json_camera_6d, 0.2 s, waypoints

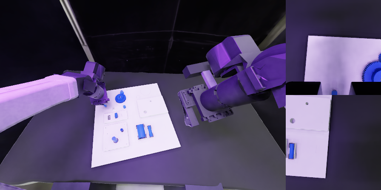R 182 84 340, -8 32 95, 96 -23 16, 74. L -203 47 540, -12 16 98, 97 -20 15, 7. Camera 510, 0 -57 -82
{"right": {"position": [0.182, 0.084, 0.340], "rotation": [-0.269, -0.920, 0.286, 0.960, -0.232, 0.159], "gripper": 0.074}, "left": {"position": [-0.203, 0.047, 0.540], "rotation": [-0.219, -0.967, 0.128, 0.969, -0.200, 0.148], "gripper": 0.007}}

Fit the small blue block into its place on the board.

{"right": {"position": [0.182, 0.084, 0.340], "rotation": [-0.269, -0.920, 0.286, 0.960, -0.232, 0.158], "gripper": 0.074}, "left": {"position": [-0.196, 0.042, 0.505], "rotation": [-0.215, -0.958, 0.192, 0.972, -0.191, 0.138], "gripper": 0.000}}
